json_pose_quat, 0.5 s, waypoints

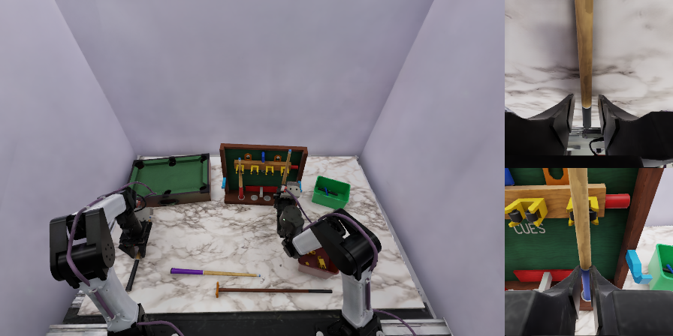R 457 -140 136, 99 -7 12, -8 -100 0, 14. L 259 396 16, -10 1 -99, 4 -100 -1, 31. Camera -96 -5 840, 68 -2 -73, -2 -100 1
{"right": {"position": [0.457, -0.140, 0.136], "rotation": [0.028, 0.662, -0.025, 0.748], "gripper": 0.014}, "left": {"position": [0.259, 0.396, 0.016], "rotation": [0.004, -0.999, -0.018, 0.050], "gripper": 0.031}}

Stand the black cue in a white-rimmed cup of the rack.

{"right": {"position": [0.463, -0.138, 0.118], "rotation": [0.027, 0.707, -0.014, 0.706], "gripper": 0.000}, "left": {"rotation": [0.004, -0.999, -0.012, 0.048], "gripper": 0.000}}
